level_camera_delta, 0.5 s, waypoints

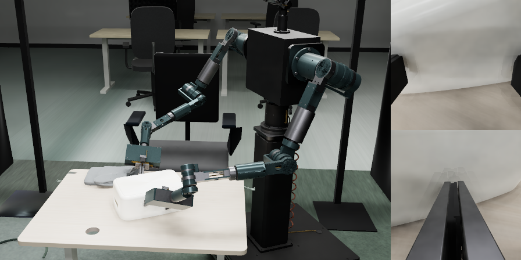R -229 852 1742, -2 53 -85, -99 -14 -6, 0. L -144 853 1521, -46 57 68, 89 34 31, 80. Camera 909, 0 34 94, 100 0 0

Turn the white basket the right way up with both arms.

R502500491500500500500 L496500508500500500501
